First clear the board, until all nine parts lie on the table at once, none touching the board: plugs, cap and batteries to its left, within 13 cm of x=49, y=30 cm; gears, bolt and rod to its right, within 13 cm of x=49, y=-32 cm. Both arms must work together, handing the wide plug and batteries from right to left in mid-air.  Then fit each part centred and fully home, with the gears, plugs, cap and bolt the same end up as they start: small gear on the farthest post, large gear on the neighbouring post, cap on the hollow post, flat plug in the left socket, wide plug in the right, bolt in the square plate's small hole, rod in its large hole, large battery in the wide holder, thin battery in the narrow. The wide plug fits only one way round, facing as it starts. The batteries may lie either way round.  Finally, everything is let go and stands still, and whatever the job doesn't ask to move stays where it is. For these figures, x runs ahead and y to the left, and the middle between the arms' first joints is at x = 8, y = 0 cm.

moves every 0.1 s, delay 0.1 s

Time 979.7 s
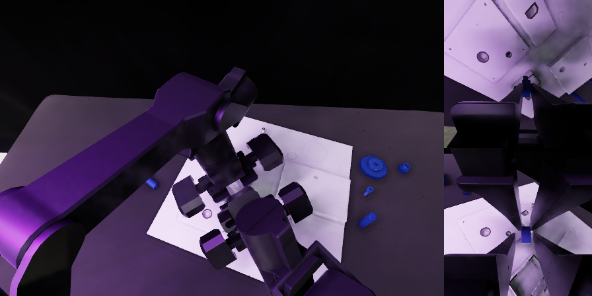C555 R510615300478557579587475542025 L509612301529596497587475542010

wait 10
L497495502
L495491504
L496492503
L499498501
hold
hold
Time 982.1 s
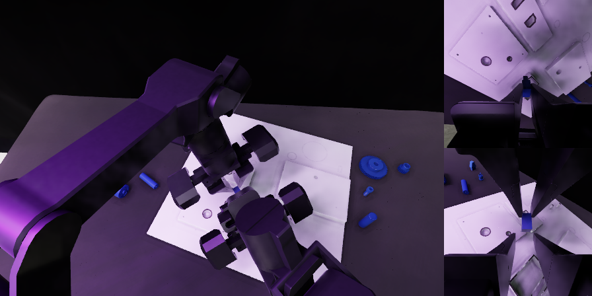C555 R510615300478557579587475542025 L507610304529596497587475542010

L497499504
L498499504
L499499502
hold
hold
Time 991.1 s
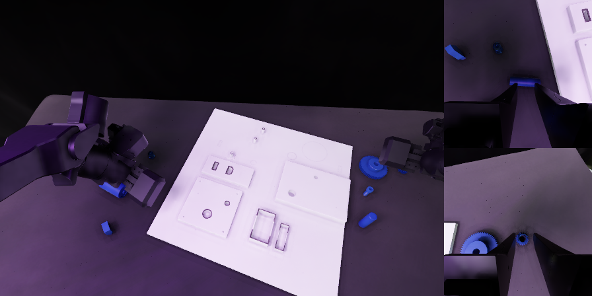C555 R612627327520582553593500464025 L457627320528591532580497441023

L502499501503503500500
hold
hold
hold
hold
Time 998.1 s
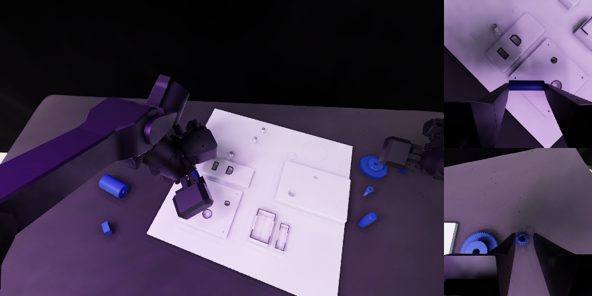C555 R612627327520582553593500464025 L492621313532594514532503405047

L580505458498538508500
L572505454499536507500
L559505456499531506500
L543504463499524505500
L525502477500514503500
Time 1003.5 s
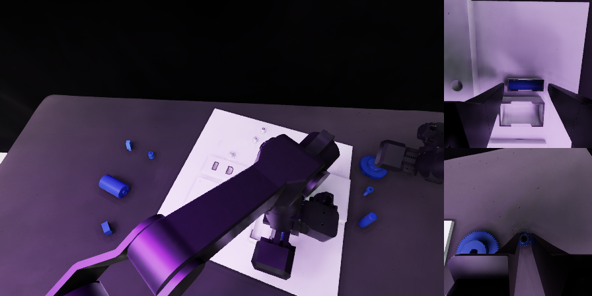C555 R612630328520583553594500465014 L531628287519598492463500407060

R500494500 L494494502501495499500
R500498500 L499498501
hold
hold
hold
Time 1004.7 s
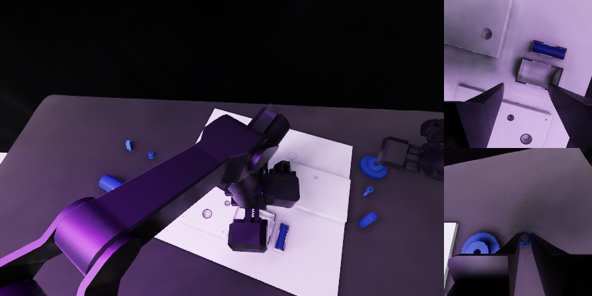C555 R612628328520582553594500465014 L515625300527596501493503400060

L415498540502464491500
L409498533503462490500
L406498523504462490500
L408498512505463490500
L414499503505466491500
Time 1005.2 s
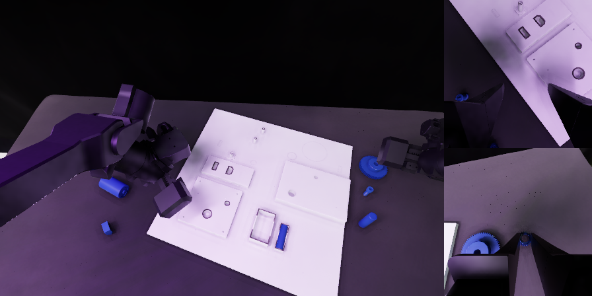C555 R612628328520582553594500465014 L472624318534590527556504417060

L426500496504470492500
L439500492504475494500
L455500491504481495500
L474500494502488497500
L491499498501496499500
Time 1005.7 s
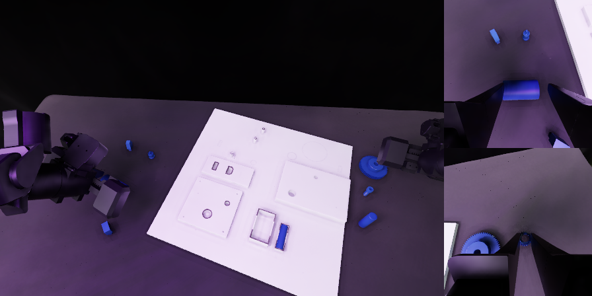C555 R612628328520582553594500465014 L440624316527584546586500449060

hold
hold
hold
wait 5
R494499504500499500500
R481497516500495500500
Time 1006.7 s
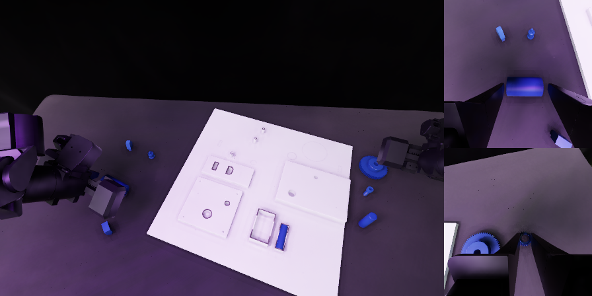C555 R612628328520582553594500465014 L439623316526584547587500451060

R460495531500490500500
R439493542500485500500
R420493547500482500500
R406493544500480500500
R398494537500479500500
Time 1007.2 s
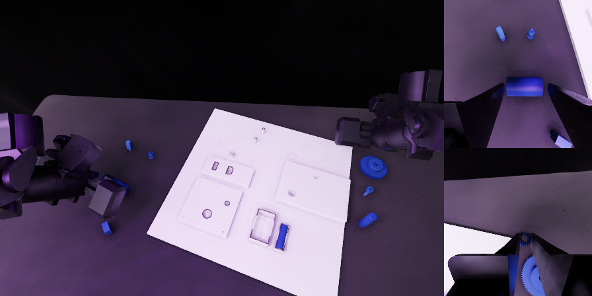C555 R585625346508582556599500486014 L439623316526584547587500451060

R394494527500479500500
R398496516500480500500
R411496507500483500500
R431498501500487500500
R459499499500493500500
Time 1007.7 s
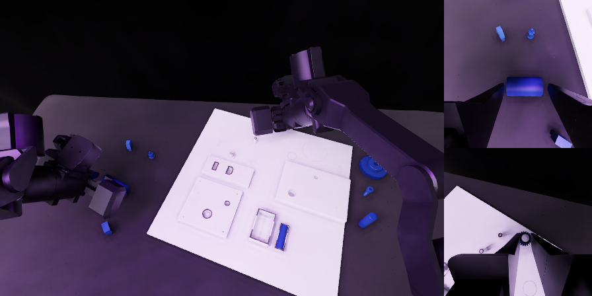C555 R536623357489582556598500519014 L439623316526584547587500451060

R484501499
hold
hold
hold
hold
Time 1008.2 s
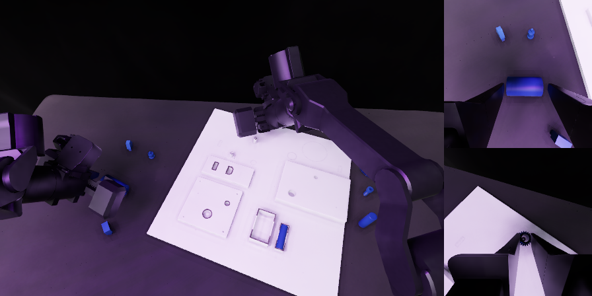C555 R529623357486582555597500524014 L439623316526584547587500451060

R500503500 L500502500500500500510
R500504500 L500504501500500500510
R500504500 L499504501500500500505
R500504500 L500504500
R500504500 L500504500
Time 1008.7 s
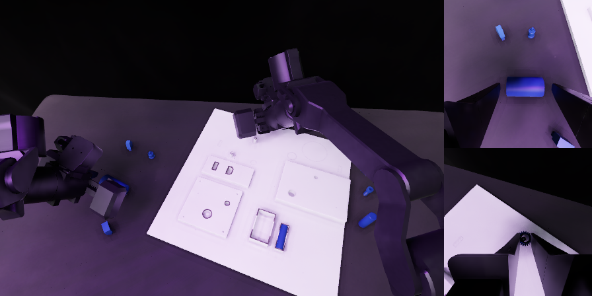C555 R529624357486582555597500524014 L439625316526584547587500451071

R500505500 L500505499
R500505500 L500505500
R500505500 L501505500
R500504500 L501504500
R500505500 L500504500
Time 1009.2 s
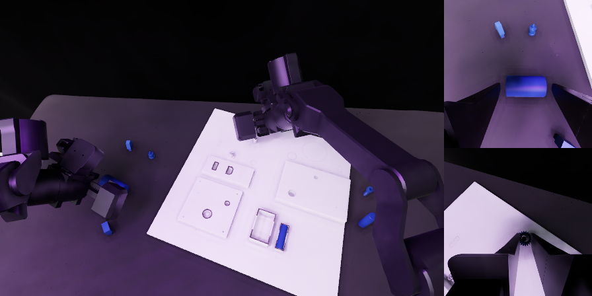C555 R529627357486582555597500524014 L439627316526584547587500451071

R500506500 L500505500
R500505500 L500505499
R500504500 L501505499
R500505500 L501504500
R500503500 L501503500
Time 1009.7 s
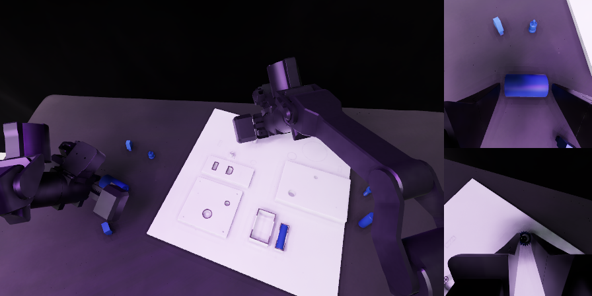C555 R529629357486582555597500524014 L439629316526584547587500451071

R500503500
R501503500
hold
hold
hold
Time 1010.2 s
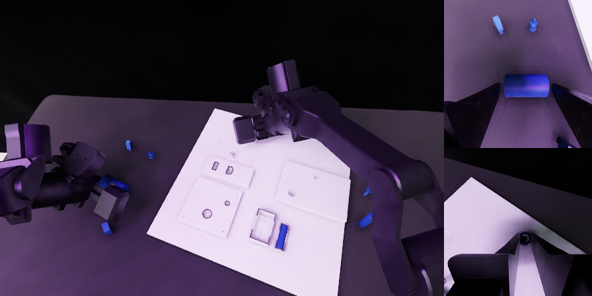C555 R529630357486582555597500524014 L439629316526584547587500451071

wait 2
R500501499500500500513 L500500500500500500483
R500501499500500500513 L500500500500500500483
R500501500500500500508
R500498501
R500497500
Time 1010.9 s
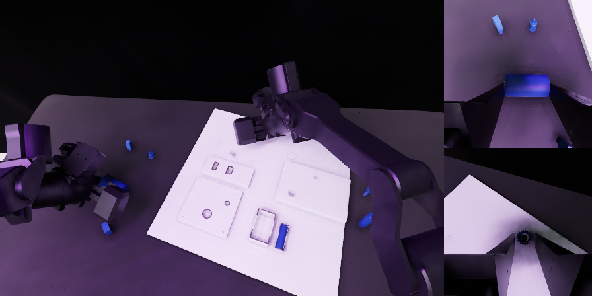C555 R529631357486582555597501524025 L439629316526584547587500451056

R500498500
hold
hold
R500493500 L500493500
R500485500 L500486500
R503484499499503500500 L503485500500503501500
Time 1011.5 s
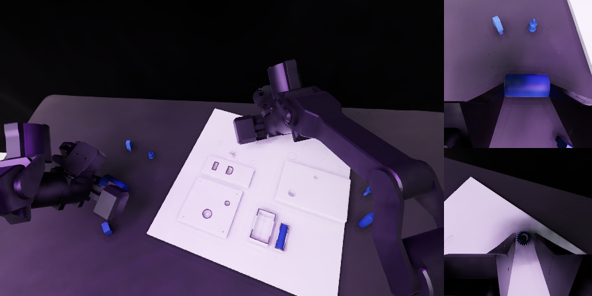C555 R529629357486582555597501524025 L439628316526584547587500451056

R507486497499506500500 L507488499500506501500
R505493498499505500500 L505493499500504501500
R501498499 L502496500
hold
hold
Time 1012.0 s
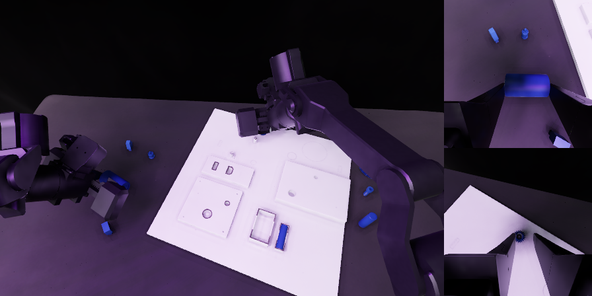C555 R531624357490583555598501518025 L441624316528585545585501447056

hold
R506501500
R522501498499503499500
R544501495499507499500
R562500491499510500500
R574502485498512500500
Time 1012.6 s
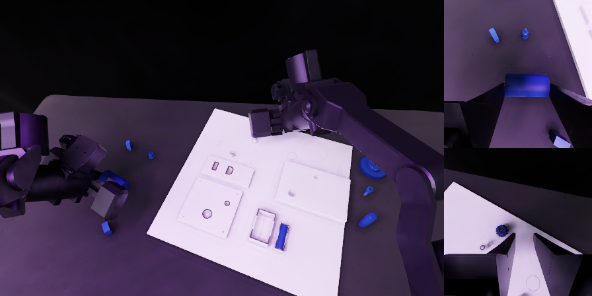C555 R542625355493584554599500512025 L441624316528585546585501447056

R579503476497514500500
R579504468497514500500
R574505464498514500500
R565506461498513500500
R553506463498511500500
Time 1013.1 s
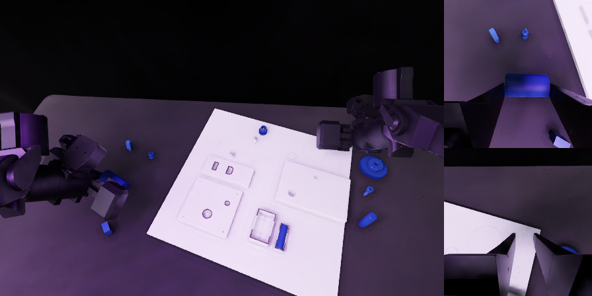C555 R580626340506586551599500488025 L441624316528585546585501447056

R539505469498508500500
R522503481499505500500
R509500492
R501499499
hold
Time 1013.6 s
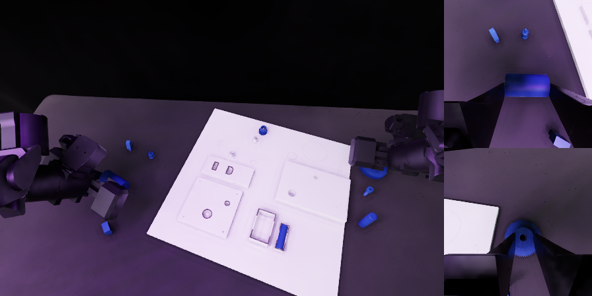C555 R594627329511587548597500478025 L441624316528585546585501447056

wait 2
L505500501500503501500
L520499505498510503500
L542497508496519505500
L562496508495528507500
L578496503495535509500
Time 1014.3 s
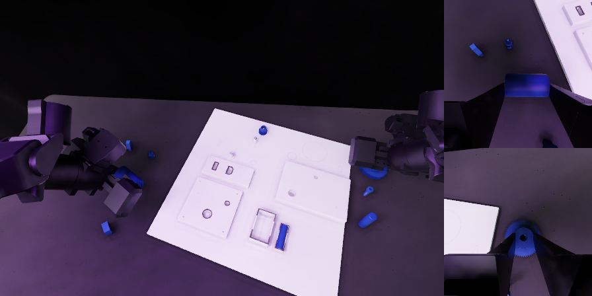C555 R594627329511587548597500478025 L452623318531587537574503432056

L590496494495540511500
L597495484495543512500
L596495473496544512500
L590496463497543511500
L579496457497540510500
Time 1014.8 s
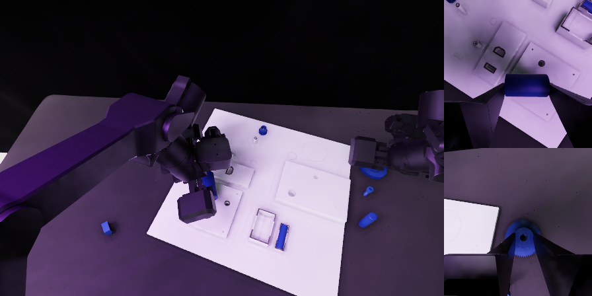C555 R594627329511587548597500478025 L497621310530595507509504401056

L564498457498534509500
L546498464499526506500
L526499477499515504500
L510500491499506502500
hold
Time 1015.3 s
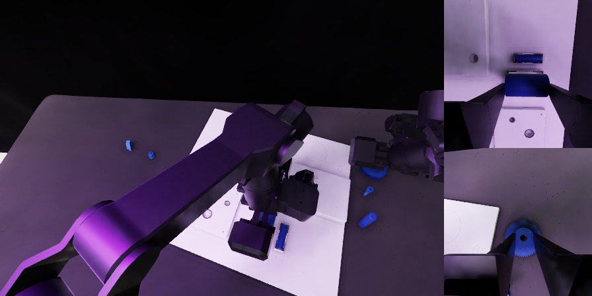C555 R594627329511587548597500478025 L522620292520598492463500407056

hold
hold
hold
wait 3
R500501500500500500520 L500502500
R499504500500500500520 L499503500
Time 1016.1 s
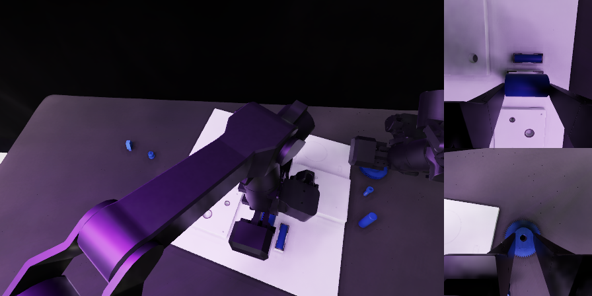C555 R594627329511587548597500478030 L522620292519598492463500407056

R500505500500500500509 L499504500
R499505499 L499505501
R499505499 L500504500
R499503500 L499505500
R500503500 L500505500
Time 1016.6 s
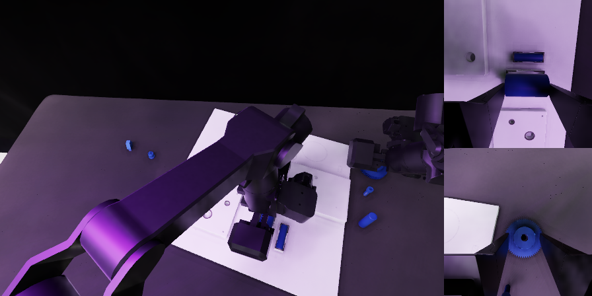C555 R594629329511587549598500478043 L521622292519598492463500407056

R500503500 L500504500
R500503500 L500504500
R500503499 L500505500
R500503499 L500505500
R500503500 L500505500
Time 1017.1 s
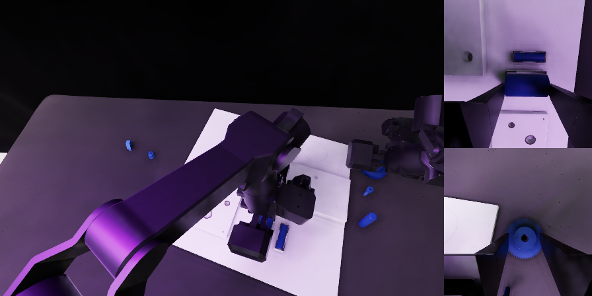C555 R594630329511587549598500478043 L521624292519598492463500407056

R500503500 L500505500
R500503500 L500505500
R500503499 L500506499
R500503499 L500505500
L500504500
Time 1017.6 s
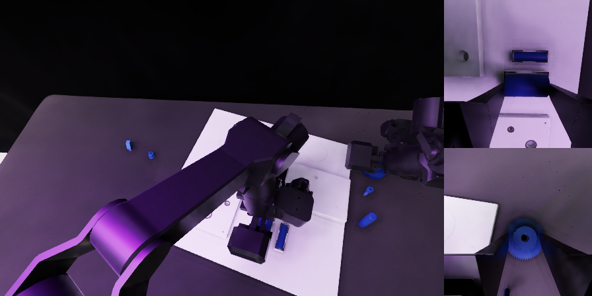C555 R594631329511587549598500478043 L521627292519598492463500407056

L500504500
L500503500
hold
hold
hold
R500500500500500500485 L500501500500500500513
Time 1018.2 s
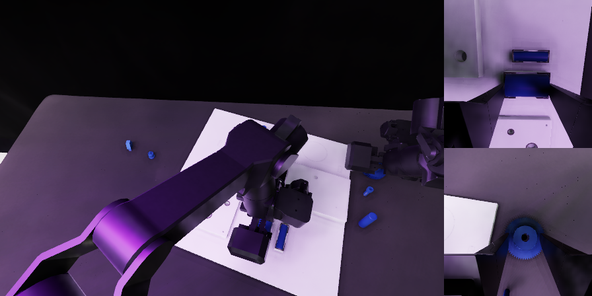C555 R594632329511587549598500478043 L522627292519598492463500407056

R500500500500500500485 L500500499500500500513
R500500500500500500493 L500500500500500500507
hold
hold
hold
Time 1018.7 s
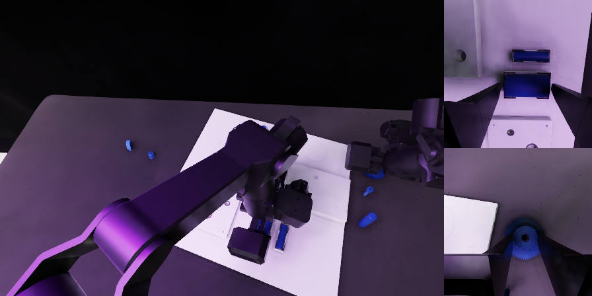C555 R594632329511587549598500478031 L521628293519598492463500407070

R500500500500500500507
R500494500 L500490500
R500489500 L500480500
R500487501 L497480500501497499500
R500489501 L493486500501494499500
R500493501 L495494501501495499500
R500497500 L498497500
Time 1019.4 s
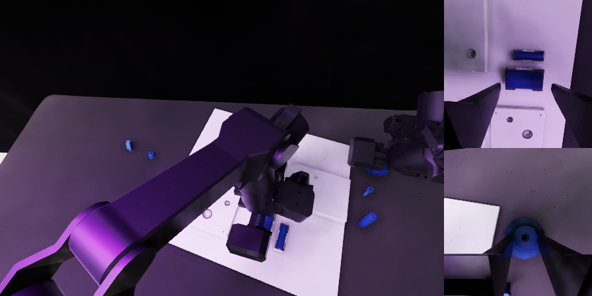C555 R594628329511587548598500478031 L520621293520598494468501405070

hold
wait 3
L499500501500499500500
L495500503500496501500
L491500504500492501500
L486500507501487501500
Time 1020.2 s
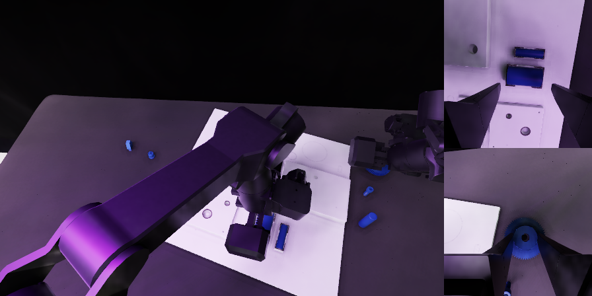C555 R594627329511587548598500478031 L519621293520598495471501404070

L481499508501483501500
L477499509501480502500
L473500510502476502500
L469500510502473501500
L466501509503471501500
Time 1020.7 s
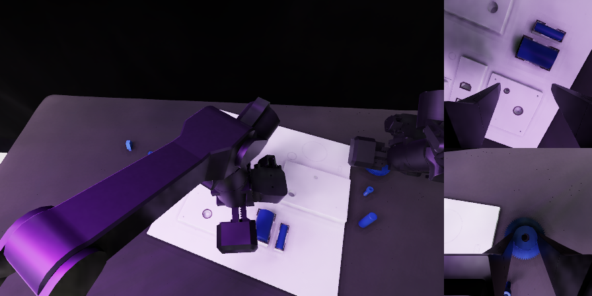C555 R594627329511587548598500478031 L508620298517598504505503400070

L463500509503469501500
L460501507503467500500
L459501505504465499500
L458502504504464499500
L457502502505463499500
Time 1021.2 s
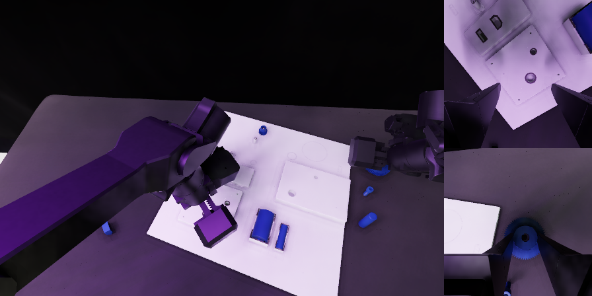C555 R594627329511587548598500478031 L489621302510598518558509419070

L456503499506463498500
L456503497506463497500
L457503495506464496500
L459503493507465497500
L461504492508466497500
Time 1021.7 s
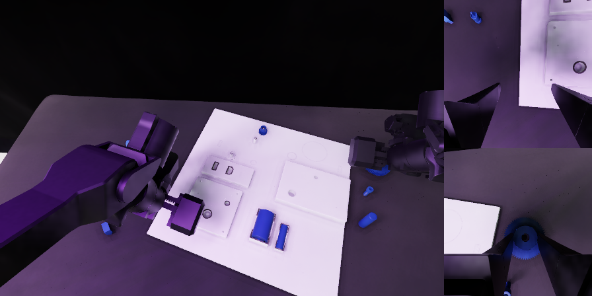C555 R594627329511587548598500478031 L467622301498595530595512470070

L464504490508468496500
L466505489508470496500
L469505489507472496500
L473504489507475496500
L477503489507478497500
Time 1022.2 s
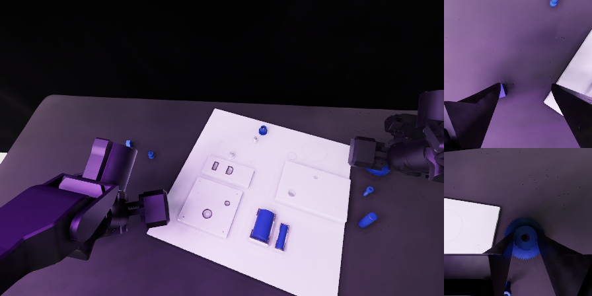C555 R594627329511587548598500478031 L450624296485591538597506524070

L480504490506481498500
L484503492505485498500
L488502494504489498500
L494501497502494499500
L498501499
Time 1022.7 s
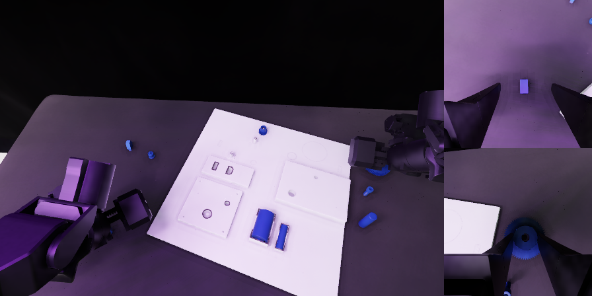C555 R594627329511587548598500478031 L442625293477589540587500549070

hold
hold
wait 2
R496500504500499500500
R483497513500495500500
R464495523500491500500
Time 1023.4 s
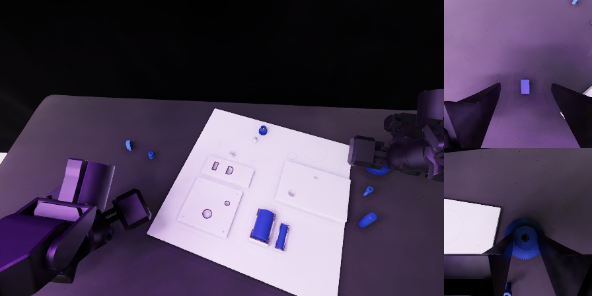C555 R592627330511587549598500479031 L441625293477589540586500550070

R445493530500487500500
R430491533500485500500
R419491531500483500500
R412492525500482500500
R410494517500482500500
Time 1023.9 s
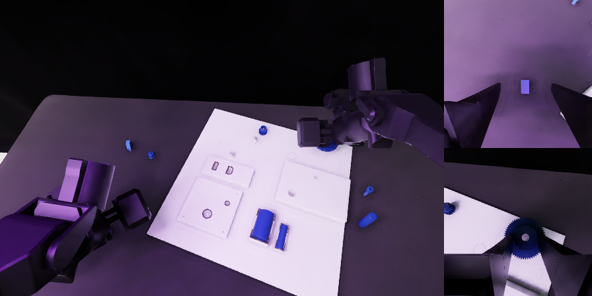C555 R561624345498587549600500504031 L441625293477589540586500550070

R415495509500484500500
R425496503500486500500
R443499499500489501500
R466499498500493501500
R487500499
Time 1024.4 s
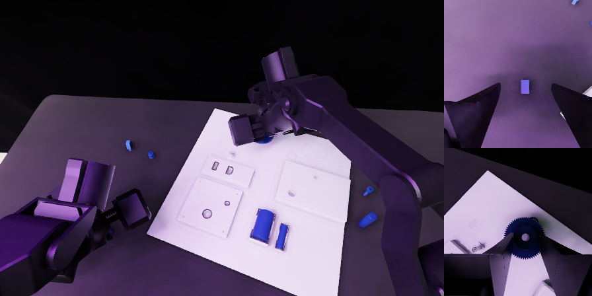C555 R525622349486587547596500528031 L441625293477589540586500550070

R497500500
hold
hold
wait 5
R500502500500501500500 L500501500500500500460
R500503500 L500502501500499500460
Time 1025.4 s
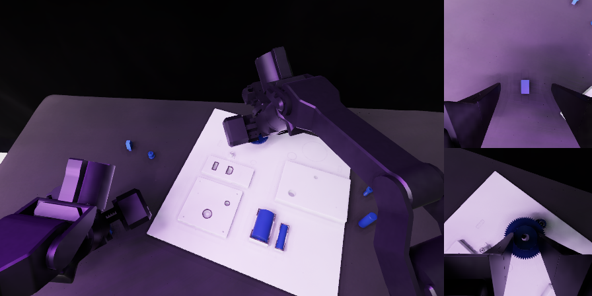C555 R523622349485587547596501529031 L441625293477589540586500550062

R500505500500502499500 L500504501500499500470
R500505500 L500504502500499500491
R500504500 L500503501500499500506
R500504500 L500503500
R500504500 L500504500
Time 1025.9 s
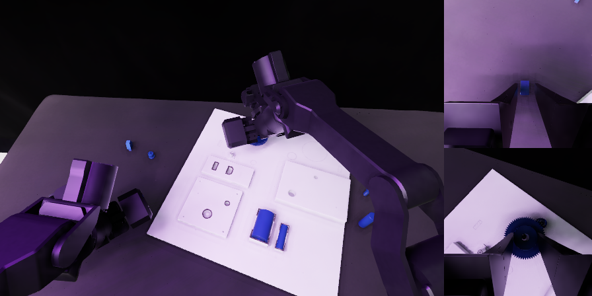C555 R523624349487587548596500527031 L441627293476589540586500552023

R500505500 L500504500
R500505500 L500503500
R500506500 L500503500
R500506499 L500504500
R500505500 L500504499
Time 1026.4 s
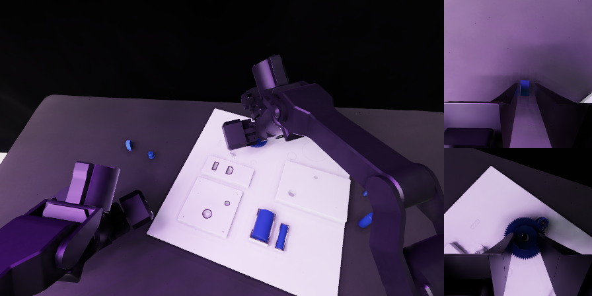C555 R523626349487587547596500527031 L442628293476589540586500552023

R500506500 L500504500
R500505500 L500503500
R500505500 L500504500
R500505500 L500504499
R500505500 L500504500
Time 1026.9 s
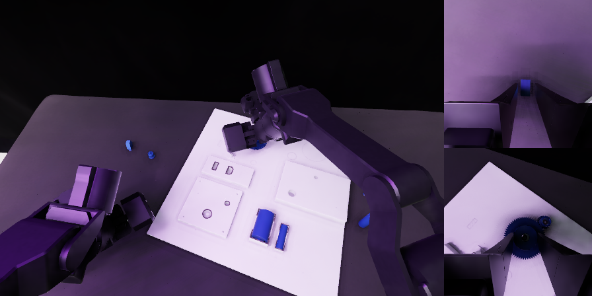C555 R523628349487587547596500527031 L442630293476589540586500552023

R500504499 L500503500
R500503499
R500503499
R500502500
hold
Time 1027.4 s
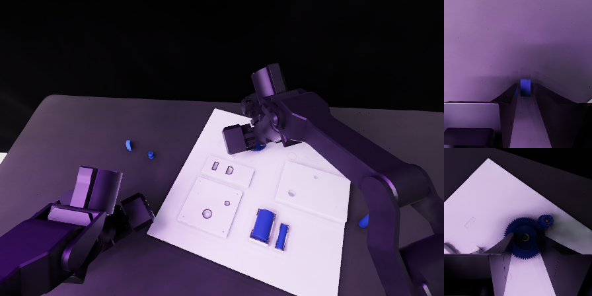C555 R523630349487587548596500527031 L442631293476589540586500552023

hold
hold
R500501500500500500514 L500500500500500500485
R500501499500500500513 L500500500500500500485
R500501499500500500508
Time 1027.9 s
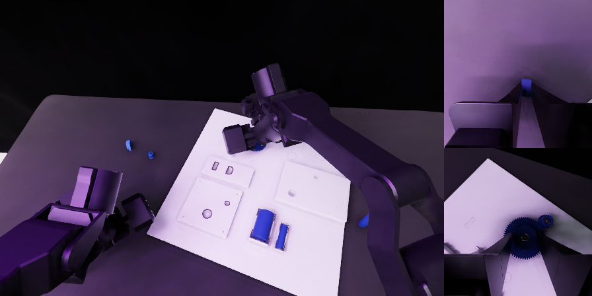C555 R523630349487587548596500527041 L442631293476589540586500552011

hold
hold
hold
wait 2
R501492500 L500495500
R500485500 L500491500
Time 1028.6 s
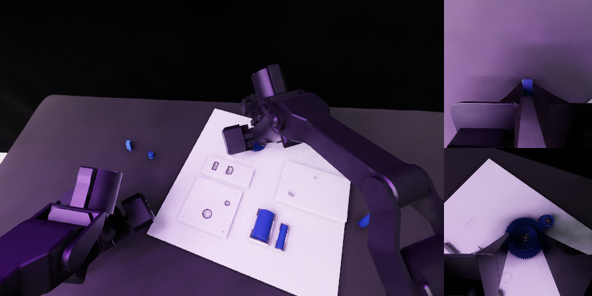C555 R523630349487587548596500527042 L442631293476589540586500552010

R503483498500504500500 L500490500
R505485496500507500500 L500491500
R504492497500505500500 L500494500
R501496499 L500497500
hold
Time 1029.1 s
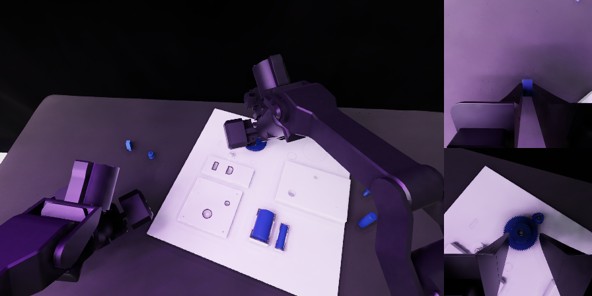C555 R524625347490587547598500521042 L442627293476589540586500552010

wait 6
R502499500
R510496497500501501500
R519493493500503500500
R529491488500504500500
R536490483499505500500
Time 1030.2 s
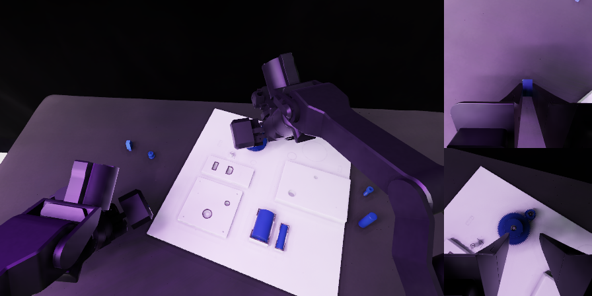C555 R529622345491587548598500519042 L442627293476589540586500552010

R543490478499506500500
R546489472499507500500
R548491465499507500500
R548495460499507500500
R546498456499507500500
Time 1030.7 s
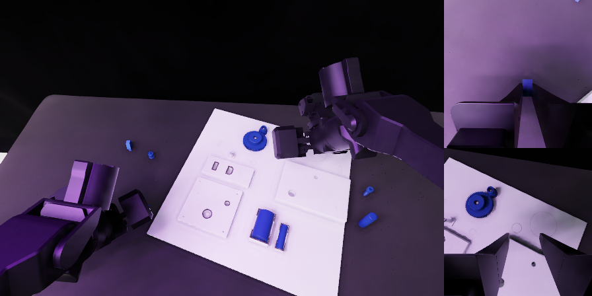C555 R551617331496588548600500507042 L442627293476589540586500552010

R542501453499508499500
R538503452499508499500
R533506453499507500500
R528507456500506500500
R523508460500505500500
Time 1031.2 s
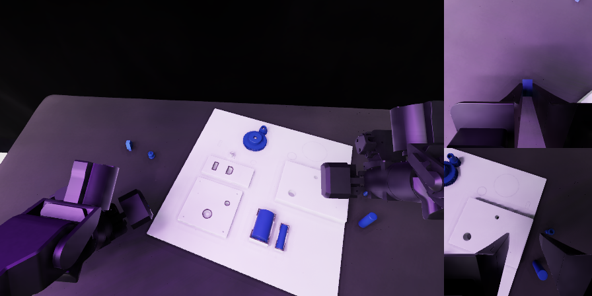C555 R570617308503588547600500494042 L442627293476589540586500552010

R516509466500504500500
R511508475499503500500
R506504486
R502501495
hold
